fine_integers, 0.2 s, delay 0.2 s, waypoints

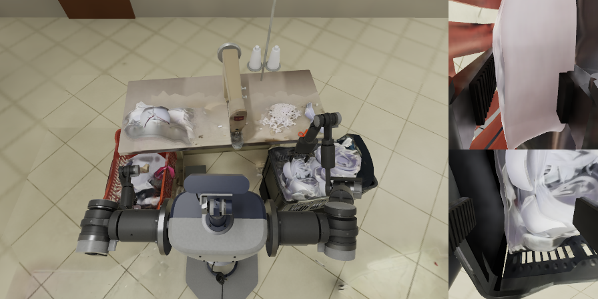R 438 -409 -11, -8 3 -100, 0 -100 -3, 74. L 234 542 -319, -41 1 -91, 91 -1 -41, 33. Camera -177 -26 1200, 49 1 -87, 1 -100 -1
43790,-40851,-1103,-31067,36,1255,7384,23376,54207,-31923,-19978,-19811,4158,3316

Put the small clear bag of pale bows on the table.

43987,-40848,-906,-31067,38,1256,7384,24376,54221,-26923,-19982,-19810,4116,2920
